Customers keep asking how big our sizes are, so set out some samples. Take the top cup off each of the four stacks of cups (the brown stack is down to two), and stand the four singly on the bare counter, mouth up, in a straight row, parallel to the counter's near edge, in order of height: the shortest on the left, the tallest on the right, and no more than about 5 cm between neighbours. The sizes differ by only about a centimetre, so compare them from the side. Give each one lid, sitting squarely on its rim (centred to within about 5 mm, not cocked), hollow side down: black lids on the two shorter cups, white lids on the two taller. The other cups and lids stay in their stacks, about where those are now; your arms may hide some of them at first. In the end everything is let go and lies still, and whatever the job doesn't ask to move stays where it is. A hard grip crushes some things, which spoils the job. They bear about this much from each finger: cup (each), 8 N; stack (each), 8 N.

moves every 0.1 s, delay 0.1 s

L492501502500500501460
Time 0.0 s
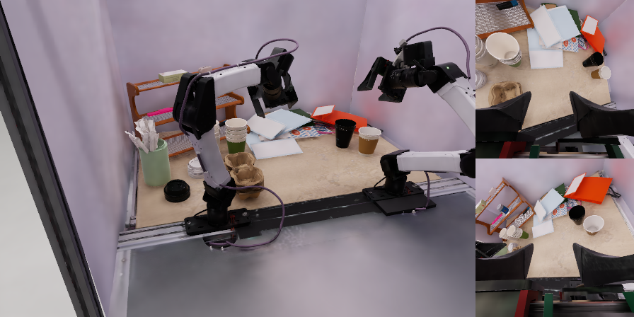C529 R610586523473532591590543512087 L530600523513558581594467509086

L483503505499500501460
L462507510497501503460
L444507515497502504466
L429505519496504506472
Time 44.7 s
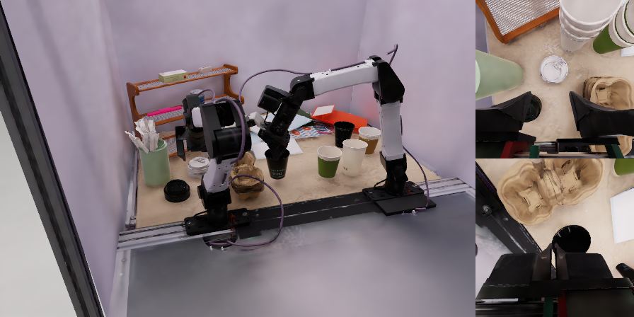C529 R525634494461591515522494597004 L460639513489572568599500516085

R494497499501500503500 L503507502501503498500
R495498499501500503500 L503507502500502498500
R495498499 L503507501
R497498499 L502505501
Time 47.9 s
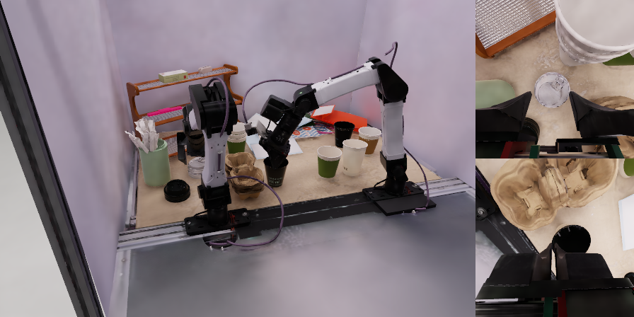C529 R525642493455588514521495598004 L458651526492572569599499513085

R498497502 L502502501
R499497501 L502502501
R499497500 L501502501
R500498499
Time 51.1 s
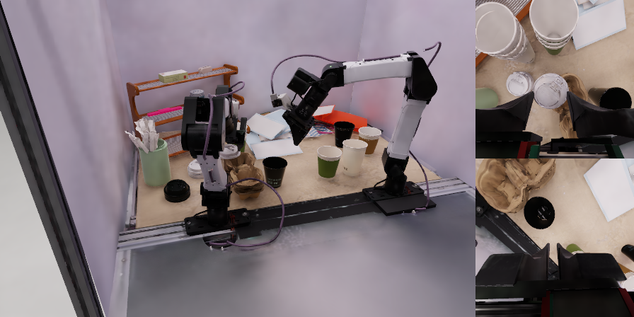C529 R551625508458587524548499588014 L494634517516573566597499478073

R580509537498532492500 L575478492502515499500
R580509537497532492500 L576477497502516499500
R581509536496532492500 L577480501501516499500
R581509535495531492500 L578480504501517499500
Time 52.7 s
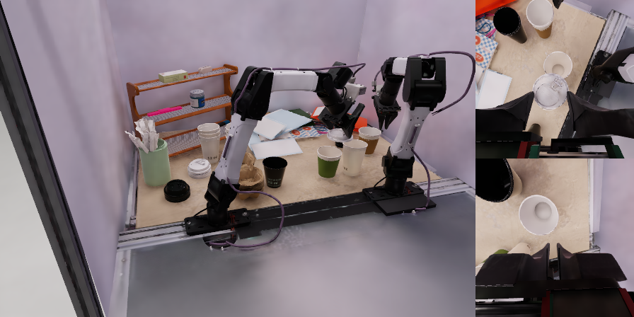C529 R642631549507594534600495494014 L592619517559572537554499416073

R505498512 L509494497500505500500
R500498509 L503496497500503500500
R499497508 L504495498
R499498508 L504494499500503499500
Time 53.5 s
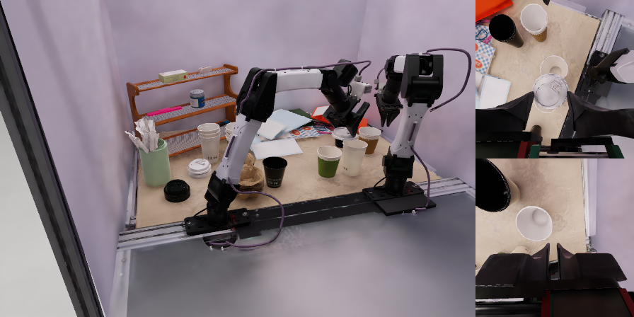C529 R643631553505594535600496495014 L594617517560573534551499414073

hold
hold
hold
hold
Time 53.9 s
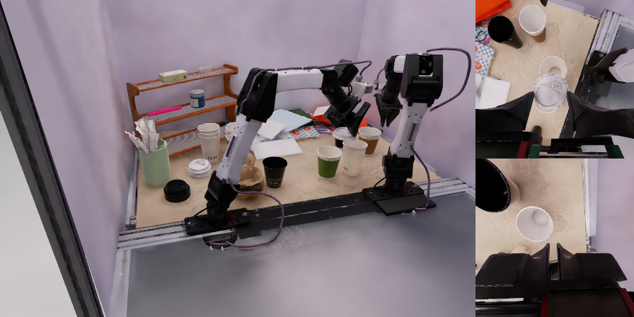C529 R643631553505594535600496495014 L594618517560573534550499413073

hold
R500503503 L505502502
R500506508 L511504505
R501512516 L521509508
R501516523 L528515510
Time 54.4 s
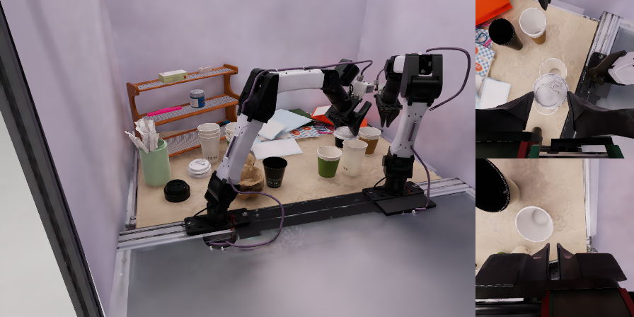C529 R643633553505595532600497495014 L597618518560572534550499413073

R501516525 L529519510
R501515525504500499500 L527521509
R500510519505500499500 L516519506
R500508514505501499500 L507515503
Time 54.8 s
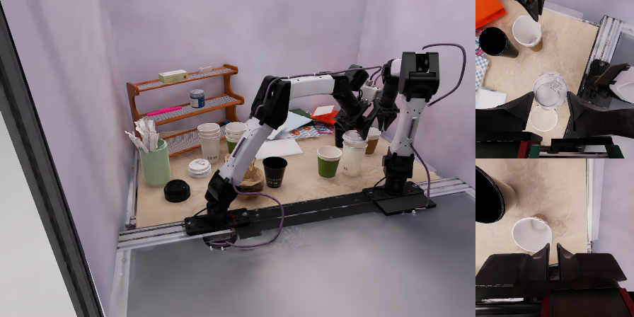C529 R644638558504595531600497496014 L607625521560573533549499413073

R499508508503501499500 L501510501
R499511504 L500506501
R498512501 L500508501
R498512499 L500509501
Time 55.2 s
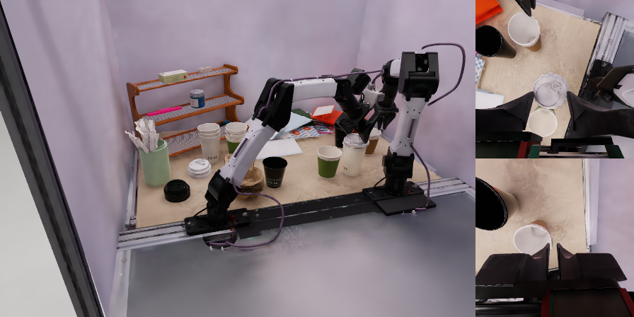C529 R645638561505594535600496496014 L607627521560573532548499413073

R498511498 L500506501
R498510497 L500503502500498498500
R498510497 L500501502501498498500
R498509497 L500500501501498498500
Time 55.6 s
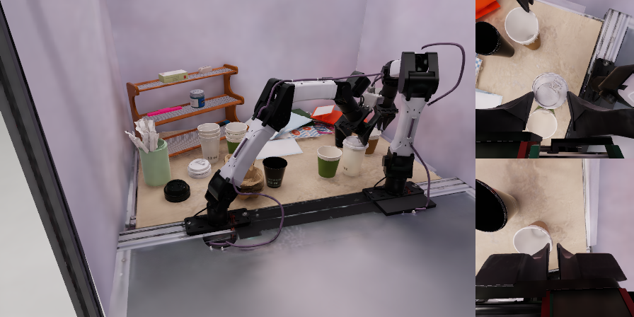C529 R644639561505594535600496496014 L607629521559574532548499413073

R499505499 L500500501501497498500
L499498501501497498500
L499496501
L499494500
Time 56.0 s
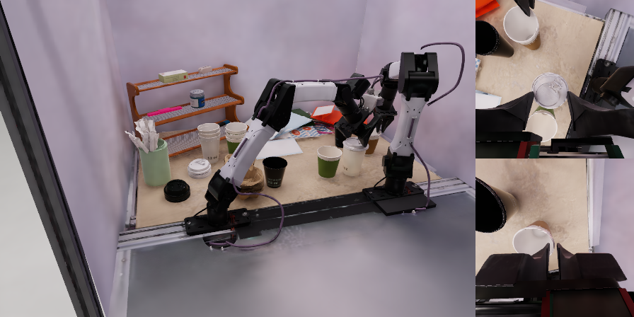C529 R643641561505594534600497495014 L608630521560573533549499413073

L498494499
L498495499
L498494499
L498495499
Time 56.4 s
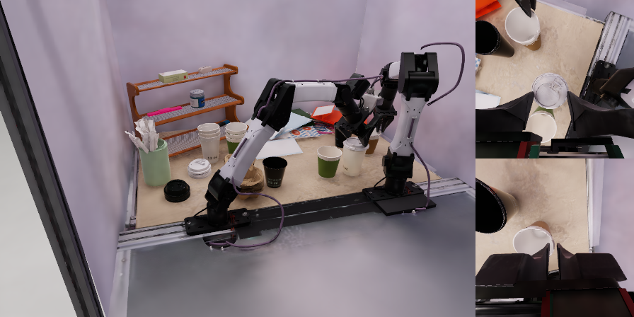C529 R643641561505594534600497495014 L607630521560573534550499414073

L498495500
L499495500
L499495500
L499496500
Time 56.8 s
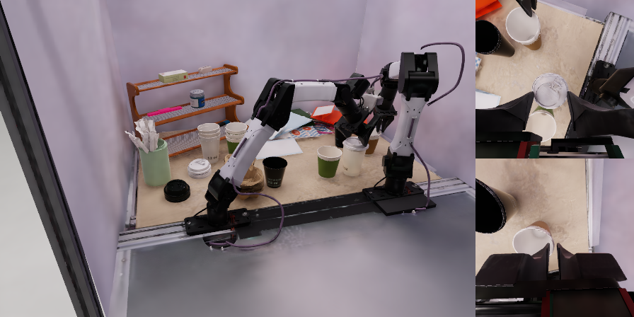C529 R644641561505594534600497495014 L607630521560573534551499414073

L499497500
L500498500
hold
hold
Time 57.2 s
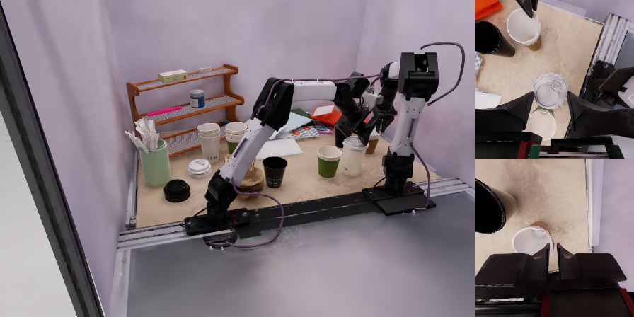C529 R644641561505594534600497495014 L607629521560573534551499414073

hold
hold
hold
R500500499500500500491 L501499501500501500514
R500500499500500500491 L501499501500501500513
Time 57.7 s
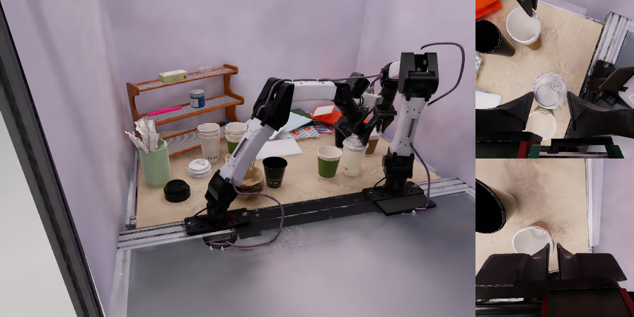C529 R644641561505594534600497495011 L607629521560573534551499414076

R500500499500500500494 L501499501500501500510
hold
L501502500
L500503500
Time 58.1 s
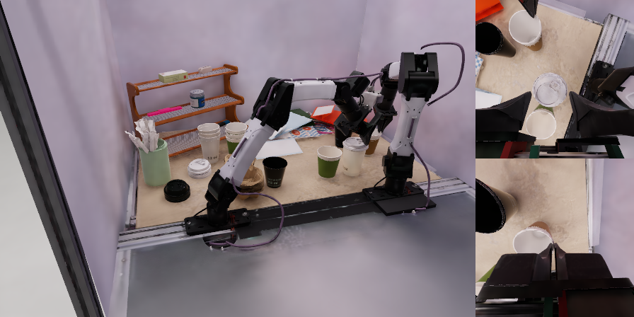C529 R644641561505594534600497495003 L607628521560572534551499414085

L500503500
L500503501
L500503501
L500503501
L500504501
L500504501
L500504500
L500504500
L501504500
L500504500
L501504500
L501504500
L501503500
L501503500
L500503500
L500503500
L500503500
L500503500
L500502500
hold
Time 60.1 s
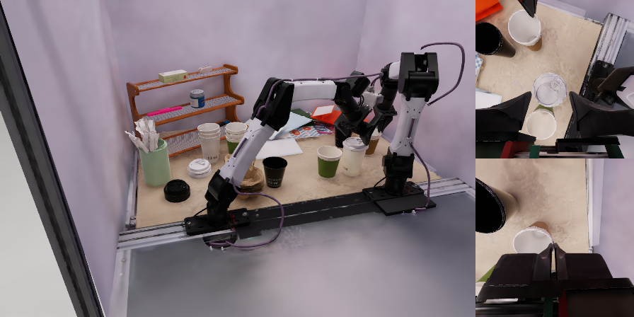C529 R644641560505594534600497495003 L607629521560573534550499413085

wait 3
R500496500 L500496500
R500492500 L500491500
R500482500500500503500 L500480500
R500472501501500506500 L500470500
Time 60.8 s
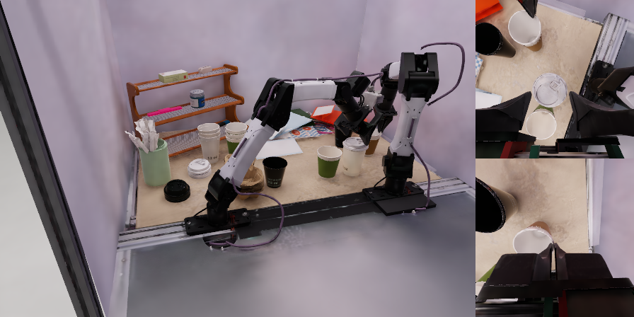C529 R643641560505594533600497495003 L608627521560572534550499413085

R501467503502500507500 L498470499
R501466506503499508500 L495475497
R500476505503499507500 L492491495498500504500
R498484505502498505500 L492503495497500505500
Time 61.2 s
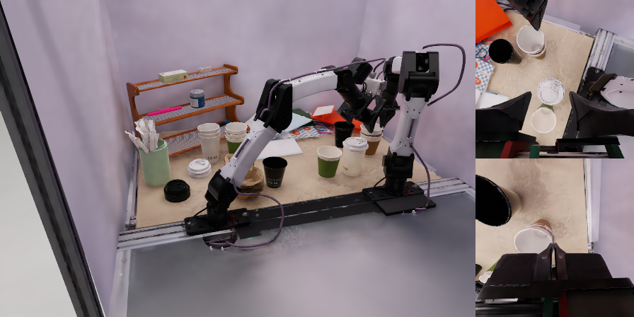C529 R644633559501594533600501493003 L609615522563569535550499413085

R497490505502498504500 L493509496497500505500
R498491507503498503500 L495508497498499504500
R500491509504499502500 L497503498
R500490510504499502500 L497499499
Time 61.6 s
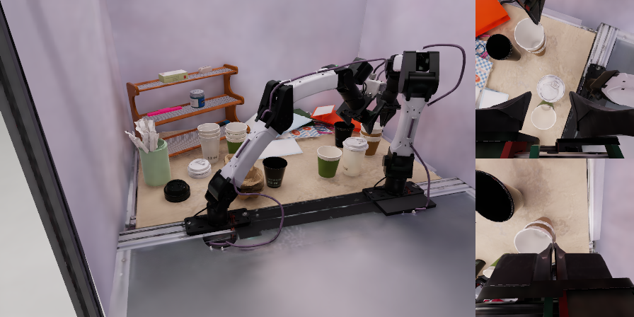C529 R643633558499595532600503494003 L608618522560573534550499413085

R501491509504499501500 L498498499
R501495507 L499498500
R500500503
R500502501
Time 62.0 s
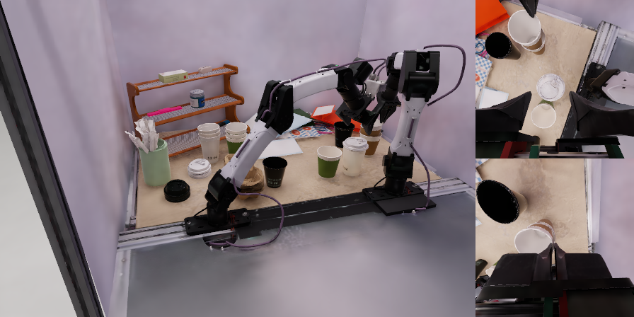C529 R643630560497594535600505495003 L607618521560573533550499413085

R501502501
R501502501
R501502501
R501502501
R501502501
R500502501
R500501501
hold
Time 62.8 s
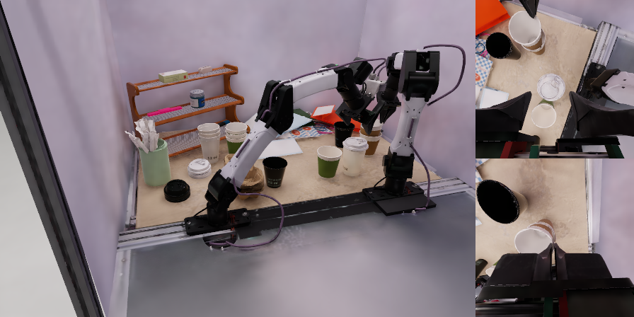C529 R643630561497594535600505495003 L607618522559573534550499414085

hold
R500499500 L492501499
R500497500 L484502498500498499500
R500491500 L464505497500495499500
R500485500 L449494499502491496500
R500475500 L436480502504487492500
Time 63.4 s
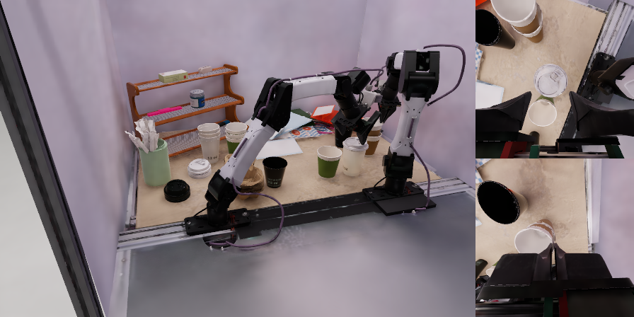C529 R644629561497593536600505495003 L598629517551580530551499414085

R500469497 L429473510507482489500
R499463494 L424479511507479490500
R498461491496500501500 L422490509506478492500
R484460488496495501500 L422499506505477494500
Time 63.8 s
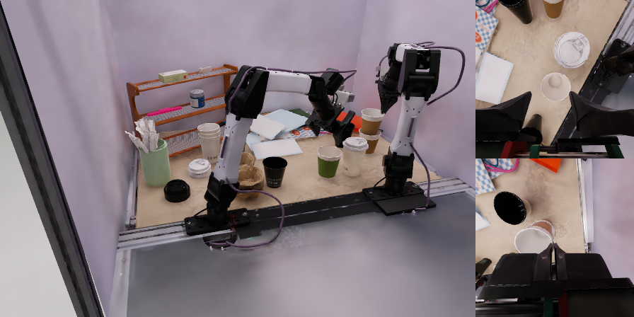C529 R644618564498592539600504495003 L573625517548577541566500425085

R471461485497491501500 L421504505504476495500
R443477479497482501500 L419505505504475496500
R421491476498476501500 L418505504503474496500
R409504473500471501500 L417506503503474497500
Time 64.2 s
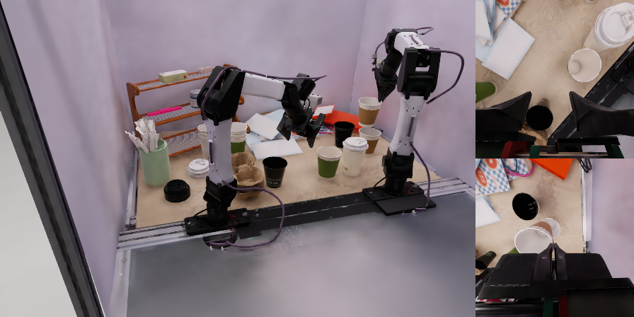C529 R632609564492592539599504510003 L547629517538576552581500442085

R409510471502470501500 L416508501503474497500
R415512474503471502500 L415511499502474498500
R416514480504471502500 L415513498502474498500
R417516480503470502500 L415515497501475499500
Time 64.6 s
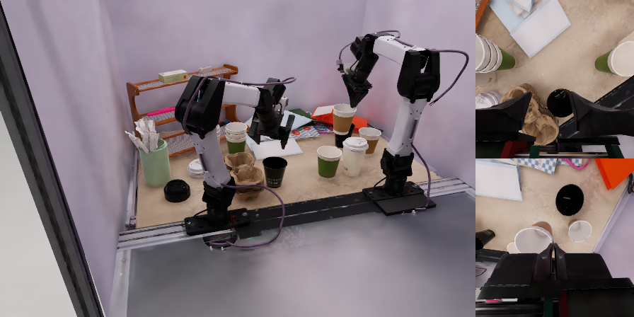C529 R602613556478592534589505545003 L521631517523575562594499466085

R417519476502469501500 L415517495500477500500
R420523469500469500500 L416519494499479500500
R423529464498469498500 L419520491499482500500
R432534453497470497500 L422522490498486500500
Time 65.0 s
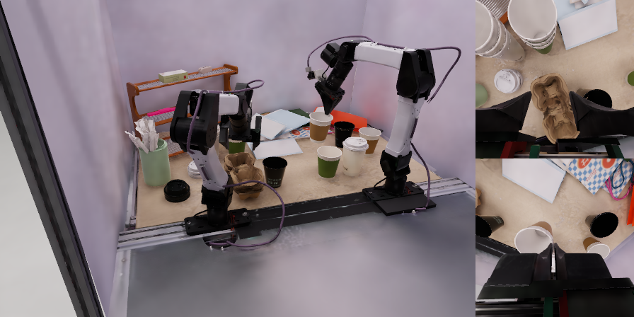C529 R575618547467591525569504573003 L492634517503575566600499496085

R439535445497470496500 L425521490499489500500
R457533441497474496500 L434519493500493500500
R469530442498478496500 L443516495501496500500
R484524454499485497500 L462513498
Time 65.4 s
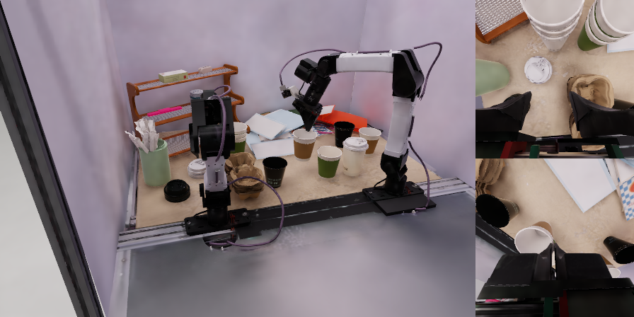C529 R558628529465593511544505590003 L467639514490576564599499517085

R493518464500490498500 L474512500501504499500
R498508481501496499500 L490511501501506499500
R501501491 L499510501501506499500
R502497496 L503507501501506499500
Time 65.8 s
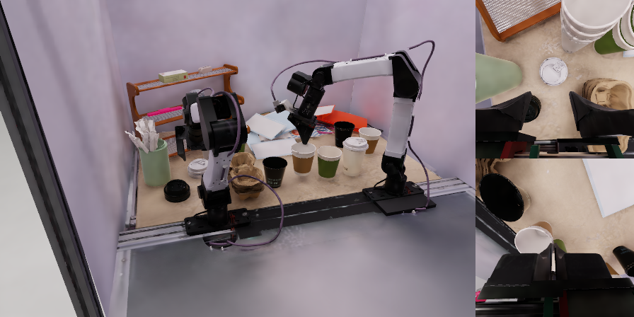C529 R555634521467594506535506594003 L459640515489576564598499517085

R503496497 L503508500501504499500
R504497496 L503508498500504499500
R504497496 L502508498500503499500
R503498496 L502507498
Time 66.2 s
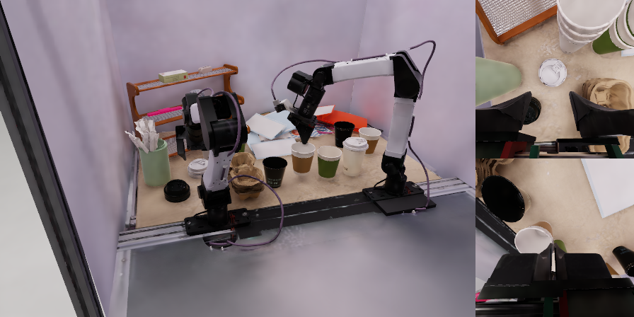C529 R555633520466594507535505593003 L460641515491576565599499515085

R502499498 L501504499
R502501499 L501502501
R502502500
R501502500
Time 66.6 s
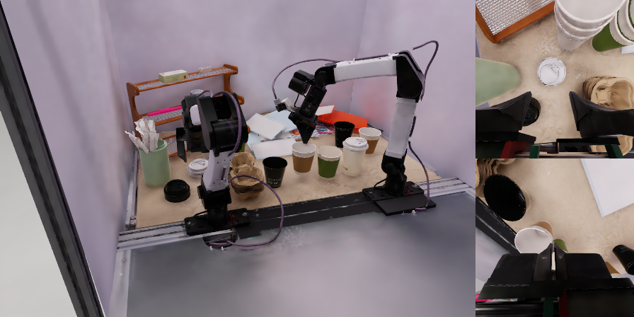C529 R555632520466594508536505593003 L460642515493575565599498513085

hold
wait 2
R501504500 L499503504
R500507500 L499505509
R500512500499500501500 L497509519
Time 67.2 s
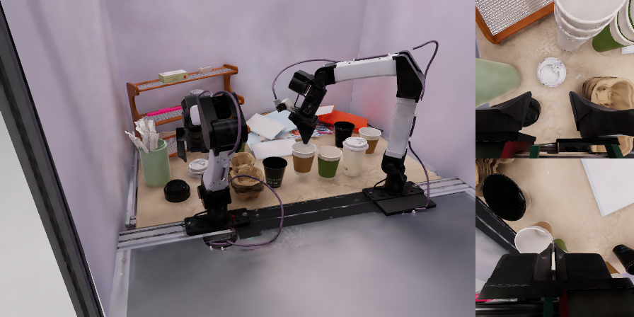C529 R556633520467594508536505593003 L460643515493576564599498513085

R498515501498500502500 L496510527
R496516502 L495510532
R495514504499500503500 L494507535504499502500
R493511503499499504500 L493501530506498503500
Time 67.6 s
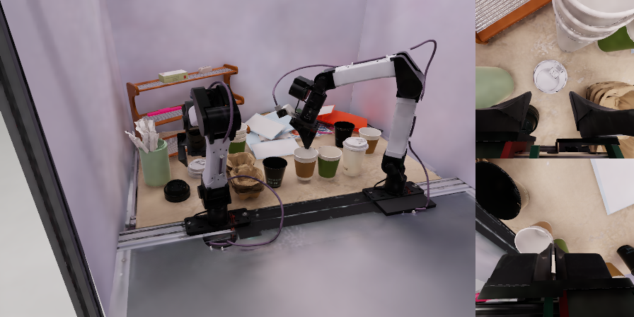C529 R557638519468594507536505593003 L460652520496580560599497511085

R493509503499499503500 L493497524507497503500
R494508503499499503500 L494494519507497503500
R494507503 L495496514506497502500
R495507502 L497501509503497501500
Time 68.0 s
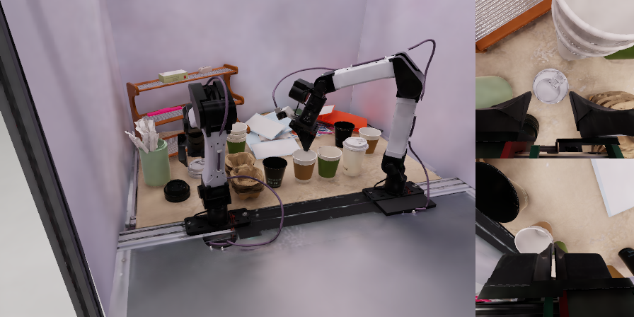C529 R556640519467594508536505593003 L459653525494577564599498511085

R496505502 L498505505502497501500
R496503502 L499505502
R497503501 L499502502
R497503501 L499499503
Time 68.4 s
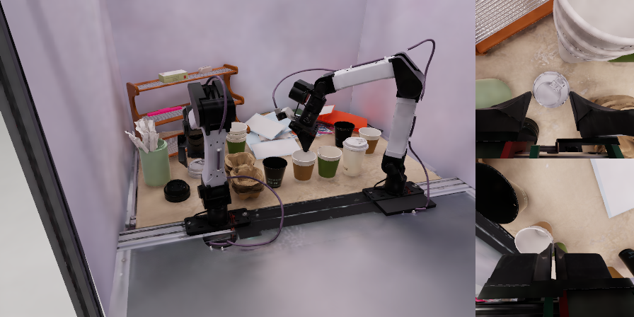C529 R556640519466594508536505593003 L459655525494576564599498512085

R497504501 L499498503
R497503501 L499498502
R498503501 L500498502
R499503501
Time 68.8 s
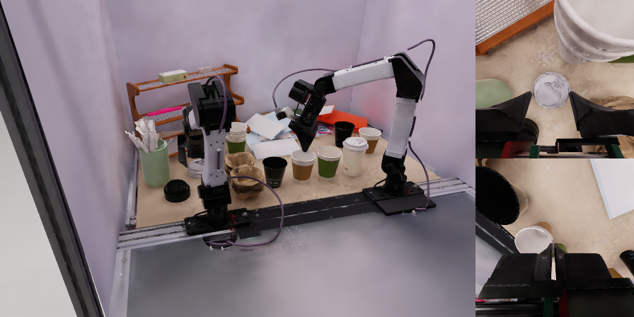C529 R555641520465593507536507593003 L458654526493576565599499512085

R500502500
L499499501
L499499501
hold
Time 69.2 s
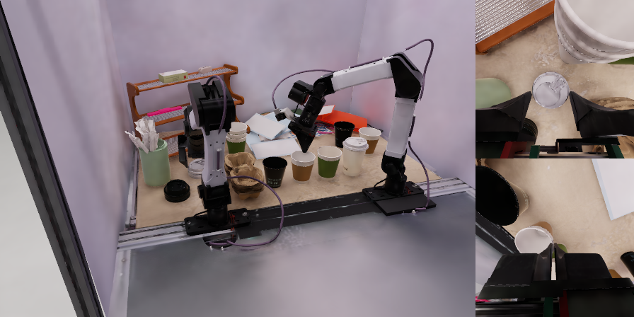C529 R555641520465594506535507593003 L459654526492576565599498514085

hold
R500500500500501500540 L500499501500500500495
R500500500500501500540 L500499501500501500495
R500500500500501500540 L500499501500501500495
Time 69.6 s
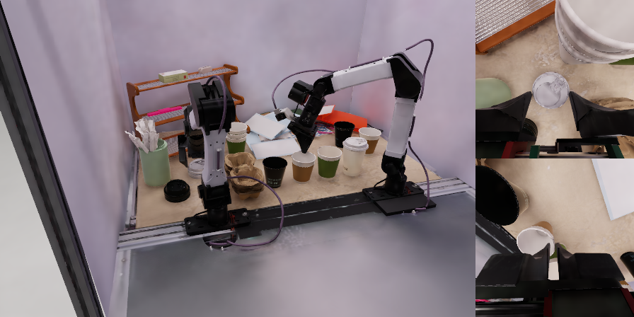C529 R555641520465594506535507593041 L459654526492576565599498514081

R500500500500501500540 L500499501500500500495
R501500500500501500540 L499499501500500500495
R500500500500500500525 L499499500500500500495
R501500500500500500505 L499498501500500500495
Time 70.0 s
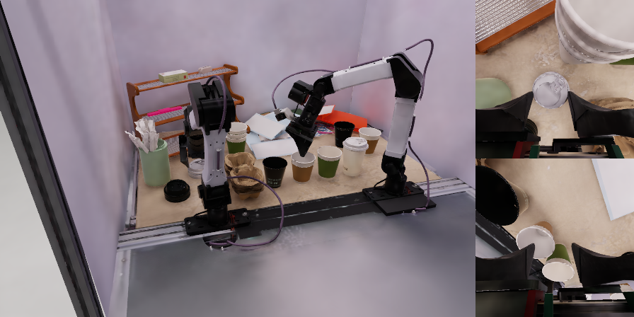C529 R555641520465594506535507593085 L459654526492576565599498514076

L499498501500500500495
L499498501500500500495
L499498501500500500495
L499499500500500500495
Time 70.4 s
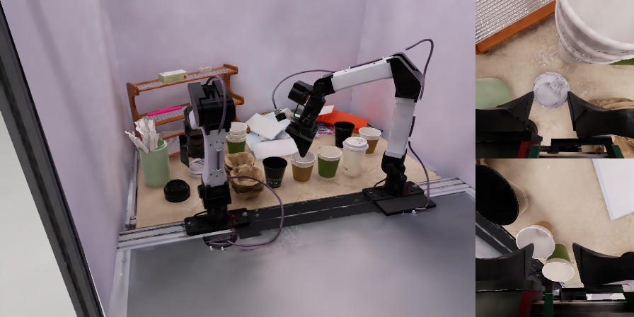C529 R555642519465594506535507593085 L459654526492576565599498514073

R500497501 L500497499500500500508
R500495500 L500494499
R500490500 L501485499
R500485500 L500476499
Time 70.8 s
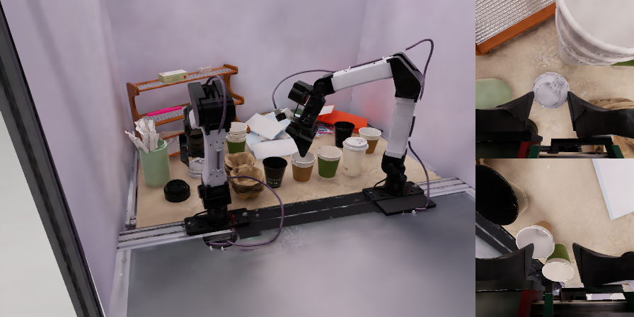C529 R556642520465594506535507593085 L458653526492576565599498514073

R500476501500502500500 L507465496500503500500
R500468502501503501500 L514457492500506500500
R504459506501507501500 L537457482500512500500
R511455509501510501500 L559462474499517500500
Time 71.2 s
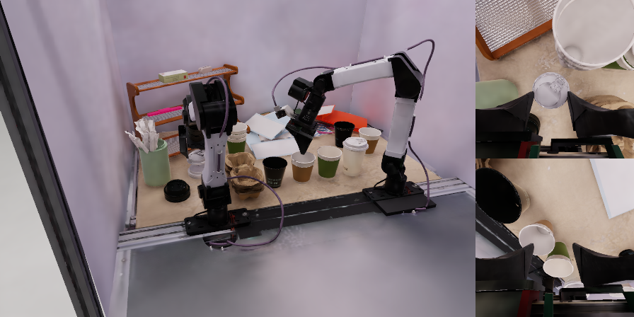C529 R555637520465594506536508593085 L460641527493574567599499511073

R523449515501515500500 L578474467497523499500
R532444520501519500500 L582482464496524500500
R543444525501523500500 L581488467495523500500
R550447527501526499500 L580491470496522500500
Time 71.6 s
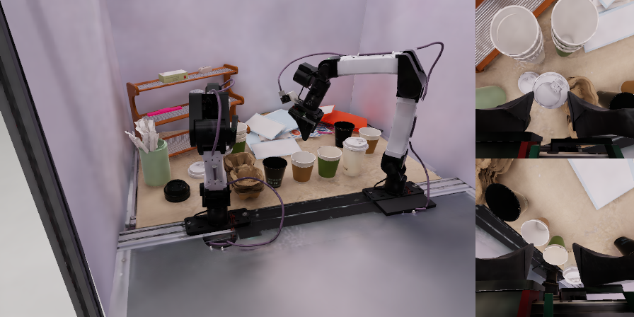C529 R561623527465593511551509586085 L487633519514574566598499481073

R555452528500528498500 L578489476497522500500
R556454527500528497500 L577488481498522500500
R555455526500527497500 L577486486499522500500
R554456525500526497500 L578489490498522500500
